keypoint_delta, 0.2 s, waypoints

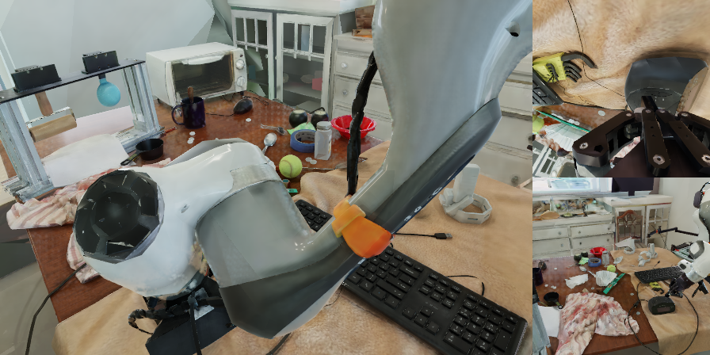R -128 433 391, -5 83 56, -87 23 -43, 0. Camera 509, -2 52 85, 100 3 0

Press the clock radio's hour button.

R499502499494503496502500500
